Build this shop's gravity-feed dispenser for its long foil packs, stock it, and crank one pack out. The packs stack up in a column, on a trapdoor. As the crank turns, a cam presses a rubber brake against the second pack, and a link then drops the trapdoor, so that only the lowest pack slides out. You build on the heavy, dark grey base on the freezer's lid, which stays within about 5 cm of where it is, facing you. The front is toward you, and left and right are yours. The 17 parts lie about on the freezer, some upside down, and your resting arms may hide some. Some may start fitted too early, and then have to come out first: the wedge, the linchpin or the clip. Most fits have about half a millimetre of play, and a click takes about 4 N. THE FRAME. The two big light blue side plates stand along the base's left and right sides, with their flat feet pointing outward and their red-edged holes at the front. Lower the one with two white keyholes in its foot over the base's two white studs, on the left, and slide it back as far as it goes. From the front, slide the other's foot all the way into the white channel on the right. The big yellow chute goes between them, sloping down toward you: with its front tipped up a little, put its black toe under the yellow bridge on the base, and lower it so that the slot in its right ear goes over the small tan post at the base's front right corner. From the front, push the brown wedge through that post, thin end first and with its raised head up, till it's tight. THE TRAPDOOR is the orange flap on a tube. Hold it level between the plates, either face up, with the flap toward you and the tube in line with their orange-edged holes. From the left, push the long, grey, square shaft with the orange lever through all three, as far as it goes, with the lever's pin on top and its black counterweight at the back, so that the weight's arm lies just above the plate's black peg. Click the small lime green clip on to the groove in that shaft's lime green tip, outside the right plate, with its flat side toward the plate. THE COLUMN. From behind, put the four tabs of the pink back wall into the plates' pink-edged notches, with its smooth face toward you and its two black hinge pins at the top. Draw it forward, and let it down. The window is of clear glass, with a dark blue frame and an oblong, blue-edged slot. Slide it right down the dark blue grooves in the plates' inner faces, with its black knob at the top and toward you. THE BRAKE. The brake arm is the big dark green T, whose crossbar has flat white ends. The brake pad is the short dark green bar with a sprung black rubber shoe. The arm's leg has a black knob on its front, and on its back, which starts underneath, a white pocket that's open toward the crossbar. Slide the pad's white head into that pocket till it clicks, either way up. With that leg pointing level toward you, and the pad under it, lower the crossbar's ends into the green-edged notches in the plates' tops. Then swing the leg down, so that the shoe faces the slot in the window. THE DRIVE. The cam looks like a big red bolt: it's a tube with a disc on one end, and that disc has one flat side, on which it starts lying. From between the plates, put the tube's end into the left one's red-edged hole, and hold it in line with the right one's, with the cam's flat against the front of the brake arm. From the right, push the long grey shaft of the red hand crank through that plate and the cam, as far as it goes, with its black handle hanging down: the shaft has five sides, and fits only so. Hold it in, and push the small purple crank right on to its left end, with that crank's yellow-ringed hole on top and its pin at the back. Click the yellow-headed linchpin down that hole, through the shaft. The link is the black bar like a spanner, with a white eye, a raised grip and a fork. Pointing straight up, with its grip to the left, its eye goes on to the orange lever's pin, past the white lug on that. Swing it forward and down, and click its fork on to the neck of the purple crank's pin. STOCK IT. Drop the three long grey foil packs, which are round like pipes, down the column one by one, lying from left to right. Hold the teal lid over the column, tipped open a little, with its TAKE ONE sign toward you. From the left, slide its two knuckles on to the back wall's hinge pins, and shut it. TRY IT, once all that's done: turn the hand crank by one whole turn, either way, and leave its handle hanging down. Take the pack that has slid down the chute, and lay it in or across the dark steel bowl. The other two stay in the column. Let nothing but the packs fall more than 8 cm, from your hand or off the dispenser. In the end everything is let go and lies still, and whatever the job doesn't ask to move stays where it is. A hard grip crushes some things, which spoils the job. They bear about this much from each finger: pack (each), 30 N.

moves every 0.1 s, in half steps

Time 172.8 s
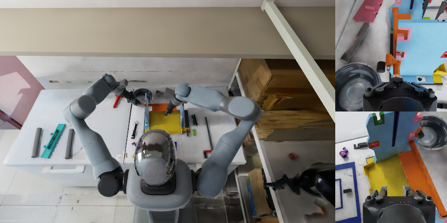C556 R493756416465592515531497595037e582651350 L447764442557582501502500400000e396663360

R498524439501526508500e520482468
R502526440498520504500e502468470
R507526444500518502500
R509530443501526504500
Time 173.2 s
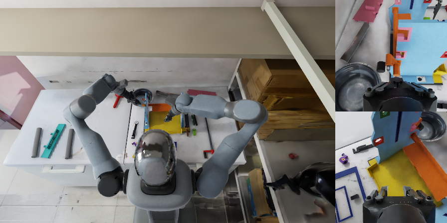C556 R494761406464591522548498588037e585648345 L447764442557582501502500400000e396663360

R509528447498518504500e497476477
R512526449499520504500e487468476
R524530451502530502500
R539536446498532502500
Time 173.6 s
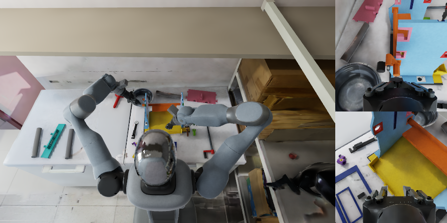C556 R496766398466590528562499578037e586645341 L447764442557582501502500400000e396663360

R547532460500534502500
R555528479502534502500
R561530483500532502500
R565526494500536500500
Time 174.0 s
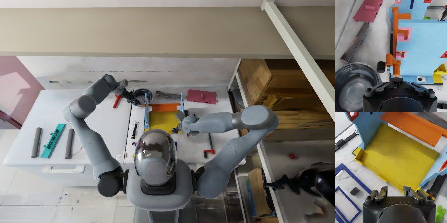C556 R510773393474589538582500557037e592647338 L447764442557582501502500400000e396663360

R567524496500536500500
R538514499502518500500e525518491
R540514499502520500500e529524492
R556518501502530500500
